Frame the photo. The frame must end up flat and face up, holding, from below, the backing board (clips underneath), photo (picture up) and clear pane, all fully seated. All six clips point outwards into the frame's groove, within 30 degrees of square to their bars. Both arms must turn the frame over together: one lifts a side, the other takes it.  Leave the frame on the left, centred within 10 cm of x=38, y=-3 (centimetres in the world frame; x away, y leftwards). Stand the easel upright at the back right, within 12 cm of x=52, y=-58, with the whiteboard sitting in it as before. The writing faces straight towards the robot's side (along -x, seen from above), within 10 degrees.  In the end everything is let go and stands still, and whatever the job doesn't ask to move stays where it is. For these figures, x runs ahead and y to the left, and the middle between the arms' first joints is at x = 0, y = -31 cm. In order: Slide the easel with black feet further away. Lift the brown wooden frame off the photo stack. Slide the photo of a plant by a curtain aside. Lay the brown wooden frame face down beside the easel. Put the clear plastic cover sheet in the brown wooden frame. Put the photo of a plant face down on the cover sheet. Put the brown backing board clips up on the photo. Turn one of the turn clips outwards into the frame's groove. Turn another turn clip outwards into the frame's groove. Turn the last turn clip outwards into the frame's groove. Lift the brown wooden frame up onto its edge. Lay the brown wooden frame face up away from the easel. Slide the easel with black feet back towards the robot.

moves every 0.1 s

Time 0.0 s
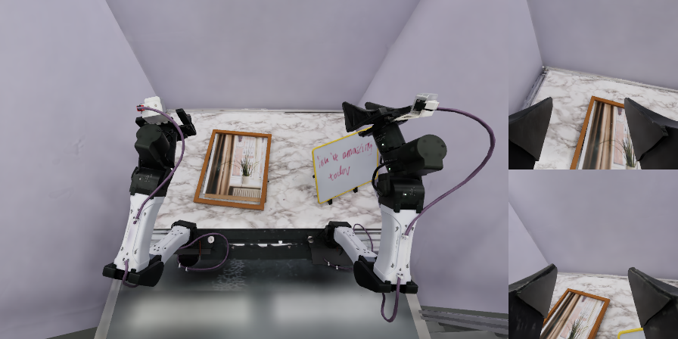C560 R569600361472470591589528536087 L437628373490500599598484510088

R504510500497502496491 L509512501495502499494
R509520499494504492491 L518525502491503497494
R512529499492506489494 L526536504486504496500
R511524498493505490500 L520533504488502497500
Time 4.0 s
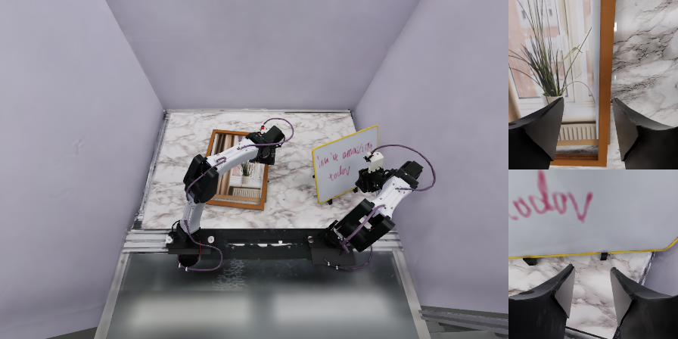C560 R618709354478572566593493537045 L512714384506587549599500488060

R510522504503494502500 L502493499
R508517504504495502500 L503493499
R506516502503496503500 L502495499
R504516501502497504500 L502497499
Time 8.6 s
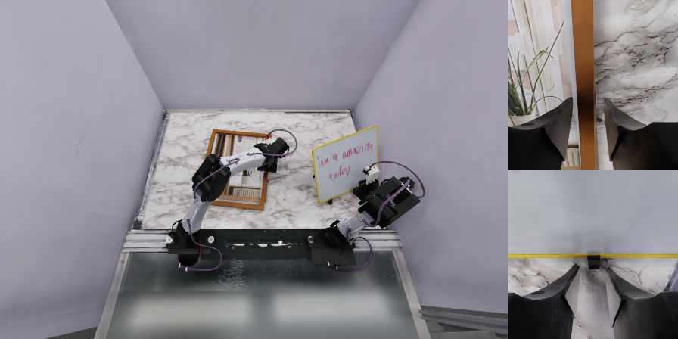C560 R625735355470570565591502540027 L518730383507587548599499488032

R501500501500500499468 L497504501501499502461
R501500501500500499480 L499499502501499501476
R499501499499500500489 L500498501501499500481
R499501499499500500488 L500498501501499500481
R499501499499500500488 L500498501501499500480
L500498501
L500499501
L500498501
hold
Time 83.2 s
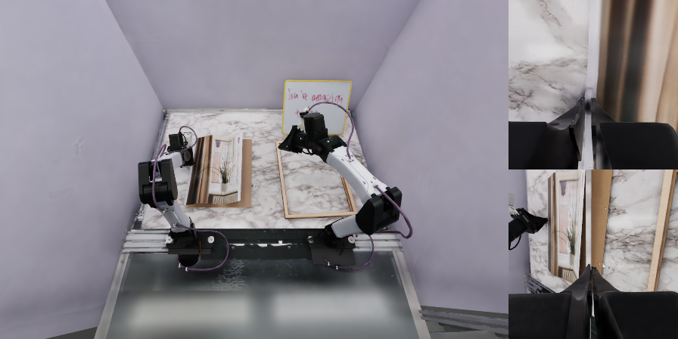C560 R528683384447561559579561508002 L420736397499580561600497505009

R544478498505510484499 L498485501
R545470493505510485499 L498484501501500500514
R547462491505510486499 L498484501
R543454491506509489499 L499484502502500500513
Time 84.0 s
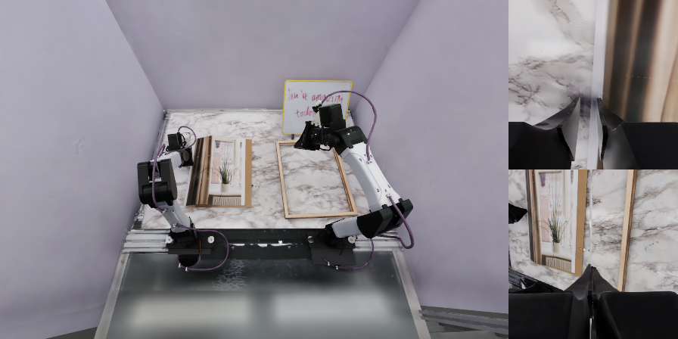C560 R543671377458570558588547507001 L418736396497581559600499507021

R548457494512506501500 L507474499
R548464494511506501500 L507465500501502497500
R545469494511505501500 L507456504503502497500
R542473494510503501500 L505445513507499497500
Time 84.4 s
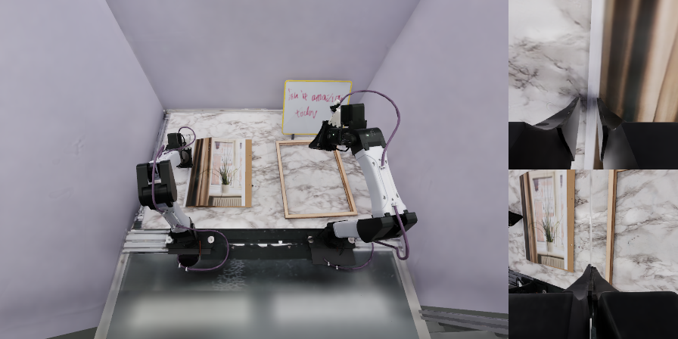C560 R557668375459569559588547505001 L418735391497586551600498508021

R540474494510503501500 L502434523513497498500
R536477496509502500500 L517441522514497496496
R531478496509502500500 L533452516513498495500
R527478497508501499500 L547464510511499493500
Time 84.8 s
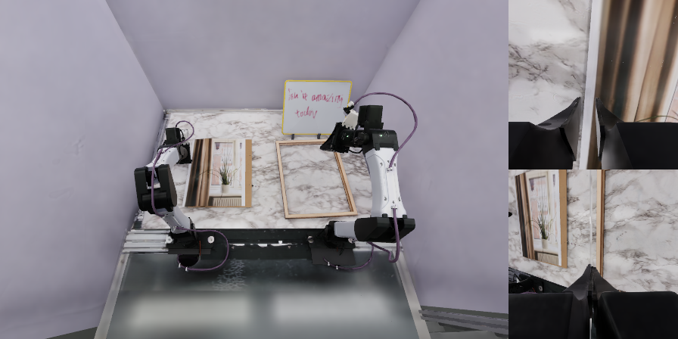C560 R567668373459569559587548505001 L420726392496584553599498511018

R520477500509502499500 L543469511511500493500
R520477508508503499500 L544474507510499493495
R521479516506504499500 L544476505510498492495
R525481522504505499500 L552476504510499492500
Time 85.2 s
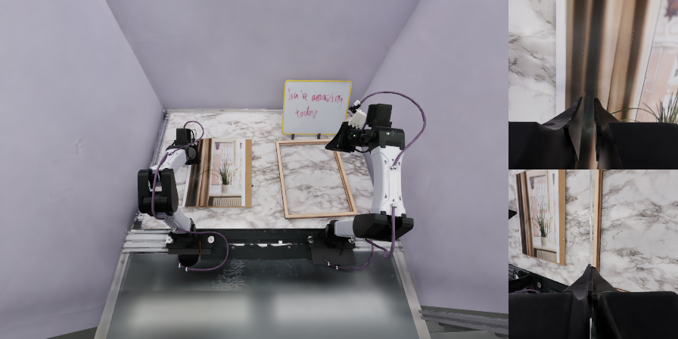C560 R572666373457569559587549506001 L431726390498584553599495511014

R522483519505505498500 L546474507510500492500
R515484511505505498500 L545473508511499492500
R509483504506504498500 L545473507511498491500
R507480504507504498500 L552475504510498490500
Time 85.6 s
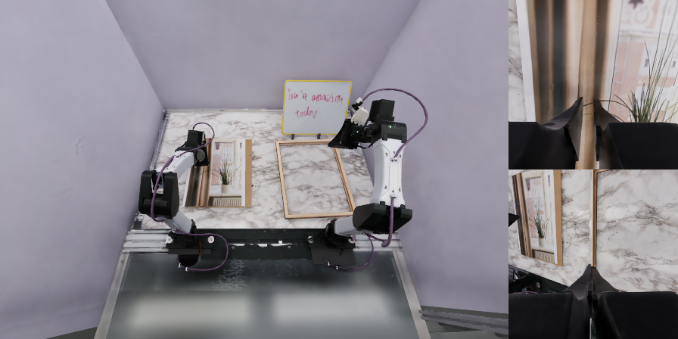C560 R574667376457570557587549505001 L443726388501584554599493510014

R508480505508505498500 L546474506510499491500
R508481506508505498500 L545474506510498490493
R508483506507505499500 L546474505510498490493
R507487505506505499500 L555474503510499489500
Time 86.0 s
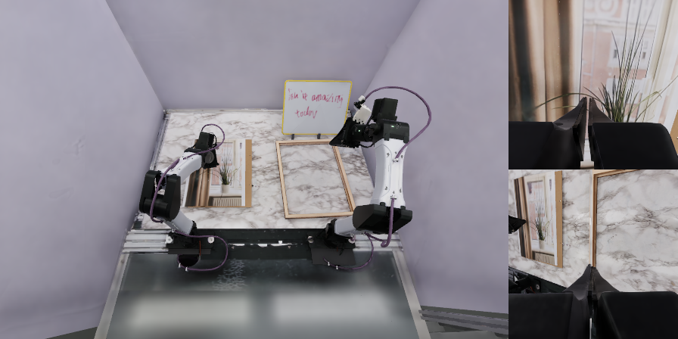C560 R575665376458569559587548505001 L454726386503584554599490510005

R505490504505504499500 L547474504510499490500
R503493502504503499500 L546474505510498489496
R502496501502502499500 L547474505510497489500
R502499501 L556475503510498488500
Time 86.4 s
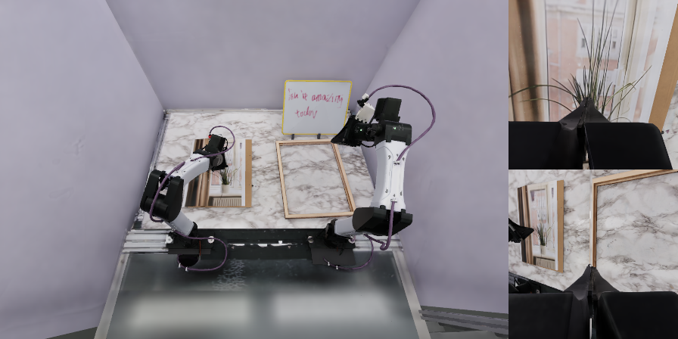C560 R576662377460566563588548505001 L465726384506583555599487510000

R501501501 L549475505509499488500
R501502501 L549475506509499488500
L550475508509498487500
L559475507509499487500
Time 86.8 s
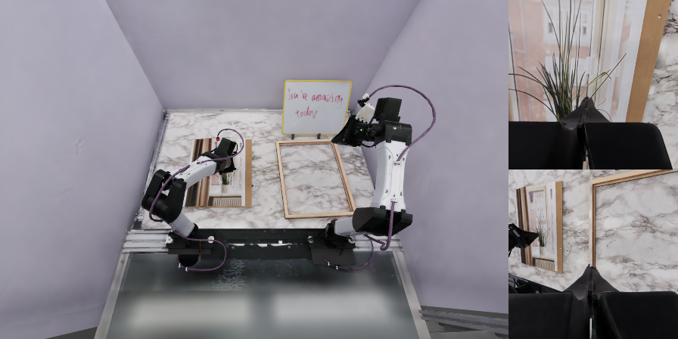C560 R576662377461567563588547504001 L474726380508583555598484509000

L555475509508500487500
L556473511509499486500
L557471511509498485500
L564471508509498485500
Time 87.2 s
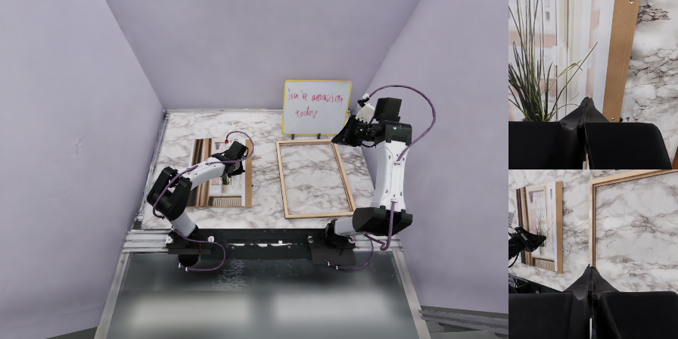C560 R576662377461567563588547504001 L485726378511583555598481509000

L558471509509499485500
L557471509508499485500
L558471509508498484500
L566471507507499484500
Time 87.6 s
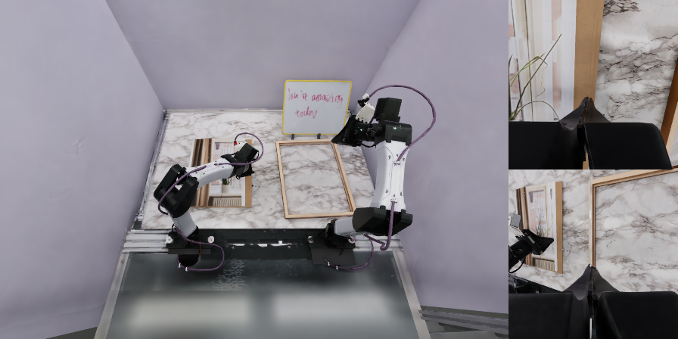C560 R576662377461567563588547504001 L496726376515582556597477509000

L559472505507500485500
L558471504507500484500
L559471504506499484500
L567470503506499483500
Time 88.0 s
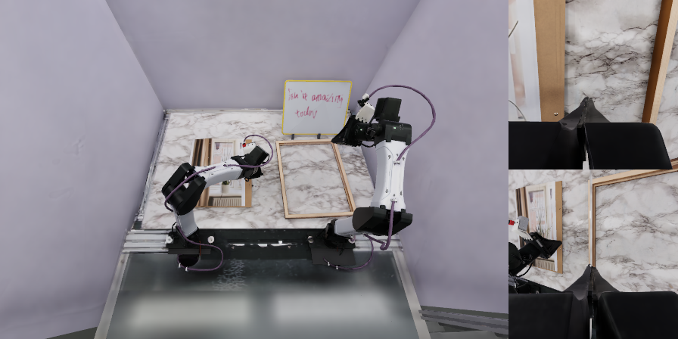C560 R576662377461567563588547504001 L508726375519581556596472508000

L560471503506500484500
L559471501506500484500
L557470502506501484500
L561469503506501483500
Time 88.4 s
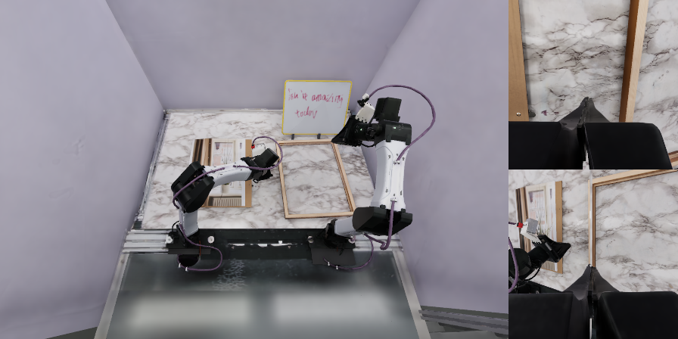C560 R576662377461567563588547504001 L519726373523580556595468507000

L559469501506502483500
L550469502506501485500
L541474504506500486500
L536478506506500487500
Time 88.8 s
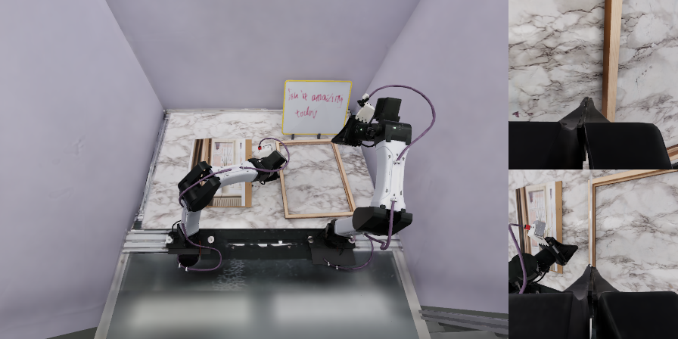C560 R576662377461567563588547504001 L526727372526579556594465506000

L532482506505500487500
L531483505505501488500
L530482504505501488500
L529483502504501489500
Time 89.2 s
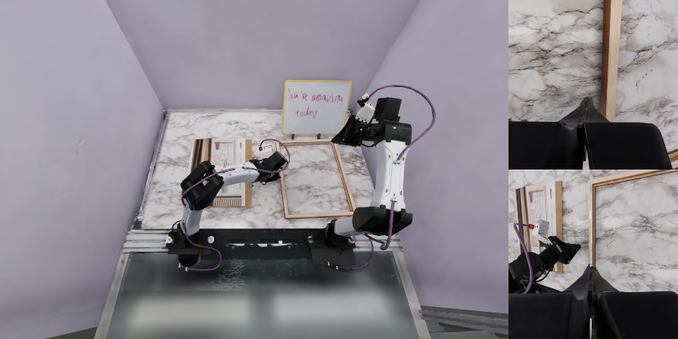C560 R576662377461567563588547504001 L527729373526578556593465506000

L528484501504501489500
L527486500504501490500
L526484501504501490500
L525482501504501490500
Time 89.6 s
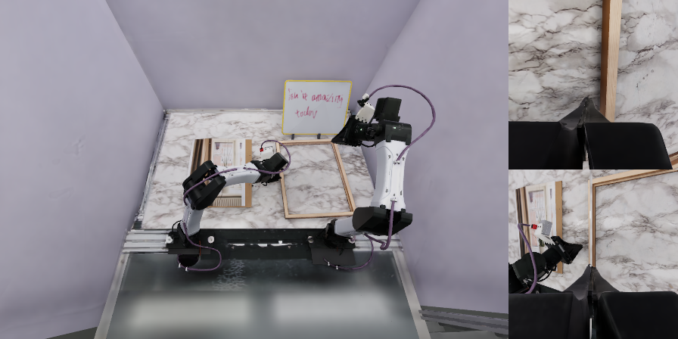C560 R576662377461567563588547504001 L528731373526578556593465506000

L524481501504501490500
L524480501504501490500
L524480501504501490500
L521481501503501491500
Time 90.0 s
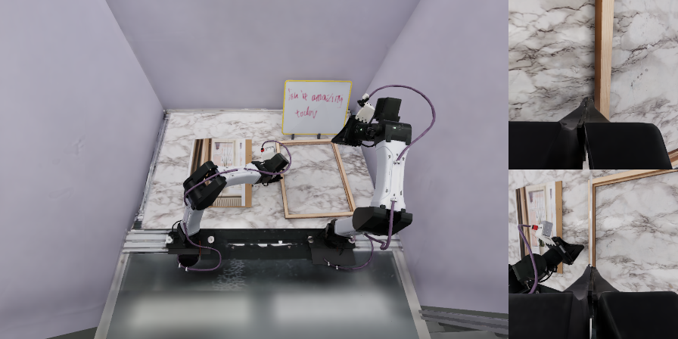C560 R576662377461567563588547504001 L531730372529577557592462505000

L517483502502500492500
L511485503502500494500
L508487503501500496500
L504492501
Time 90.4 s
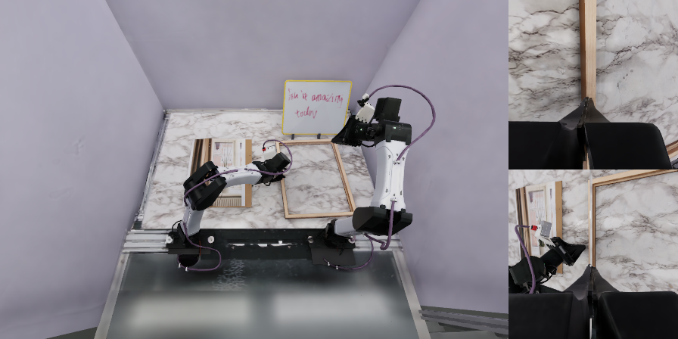C560 R576662377461567563588547504001 L534727373532574559590457505000

L502494499
L500498498
L499499497
L499499498
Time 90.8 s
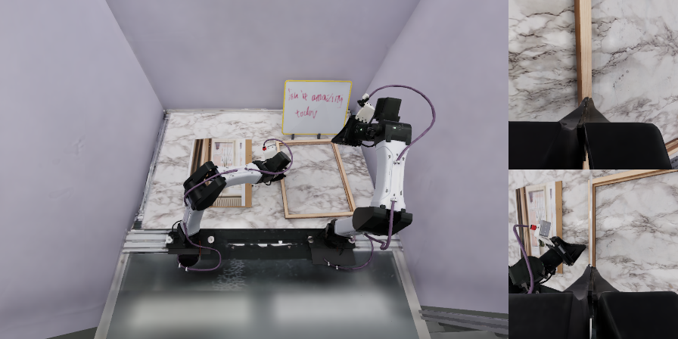C560 R576662377461567563588547504001 L534726373533574559590456504000

L499499498
L498499498
L498499499
L499499499
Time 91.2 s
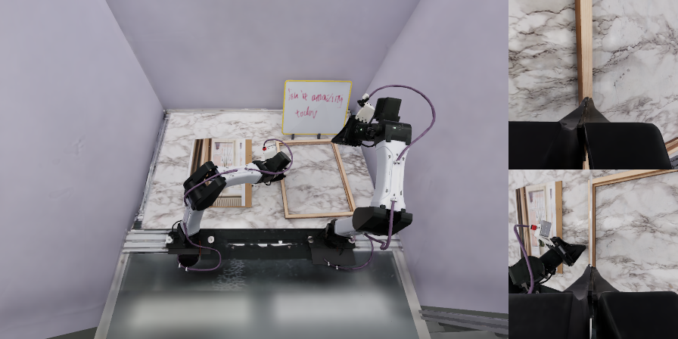C560 R576662377461567563588547504001 L534726373533574558590457505000

hold
L500498500
L500498500
L500498500
R499503495498499500500 L504500501501500498500
R498506491496498500500 L509503502
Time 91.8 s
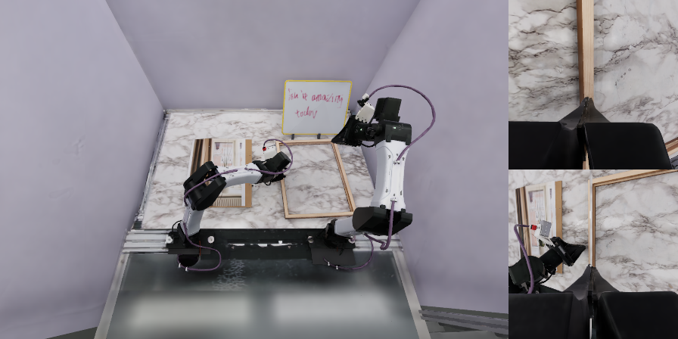C560 R576663377461567563588547504001 L534727373533575558590457505000

R501504503494497500500 L511507502
R504501514493497500500 L512510503502501498500
R505500519494497500500 L510513504
R501507511495498500500 L503521501
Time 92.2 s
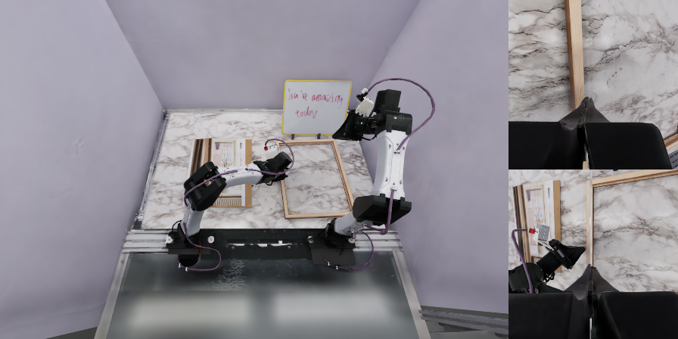C560 R578662382460570559588546505001 L537725373536572559589454503000

R496512498496499501500 L497528499499499502500
R495508493 L495529498498499503500
R495511493 L493531496498499504500
R493511495 L493530497498500504500
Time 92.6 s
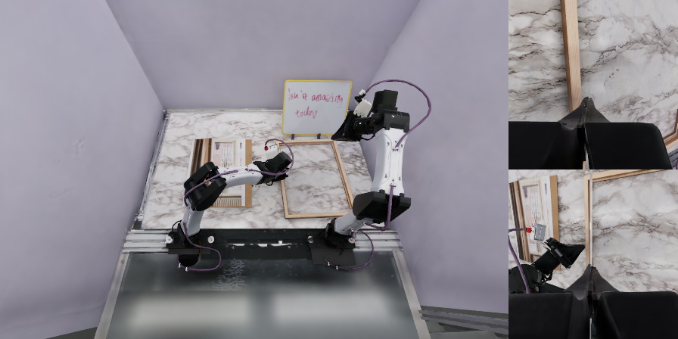C560 R578665382459572556588547503001 L537725373537571560588453502000

R492511495 L494529497498500504500
R491509497 L494528498498499504500
R493505499 L494527498498499504500
R494505499 L494525498497499504500
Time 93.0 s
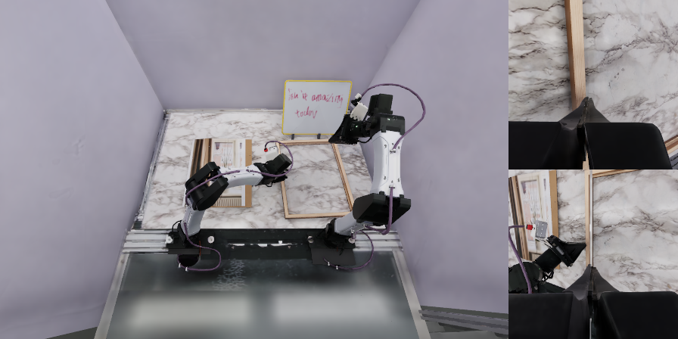C560 R576668381458572556588547505001 L537729372535573559589454503000

R494506499 L495517498498500503500
R494508498 L498506500
R495506498 L498502500
R497503499 L498502500
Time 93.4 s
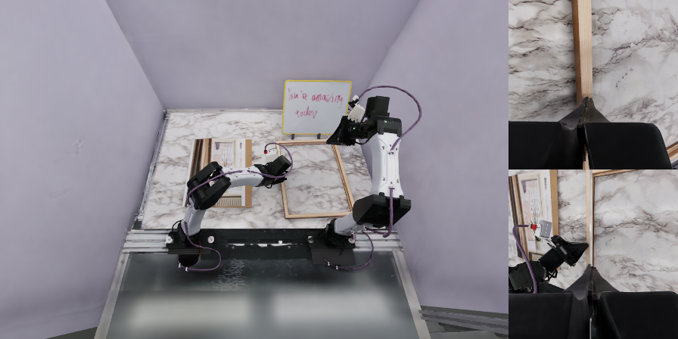C560 R574670381458572556588548505001 L536731372535573559589455503000

L498502500
L498502500
R499501498 L498502500
R499501497 L498502500
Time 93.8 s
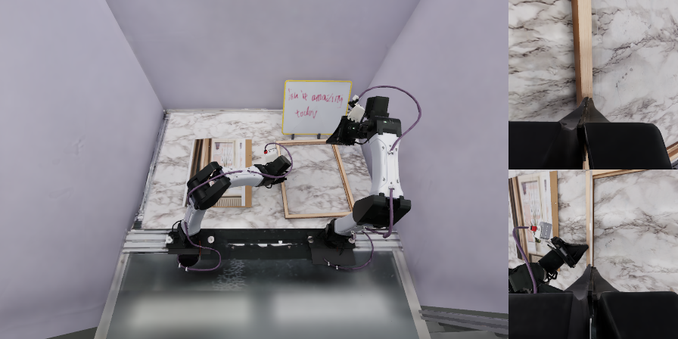C560 R574670382458571556588548505001 L536731372535573559589455503000

R499501497 L498502500
L498502500
L498502499
R501501502 L498502499
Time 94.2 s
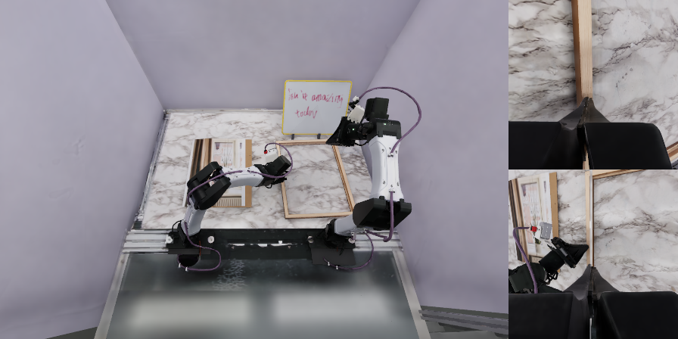C560 R574670381459571557588547504001 L536731372535573559589455503000

R501502501 L499502499
L499502499
L499502499
L499502499
L499502499
R500502500501500500500 L499502499
R499504498503500501500 L499502499
R498506495504500502500 L499502499
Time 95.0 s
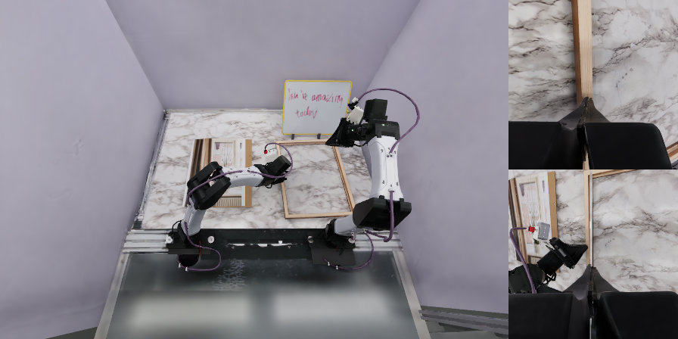C560 R574672381459571558588547504001 L536731372535573559589455503000

R497503491505500502500 L499502499
R498504491504500503500 L499502499
R499505491503500505500 L499502499
R502506494501500506500 L499502499
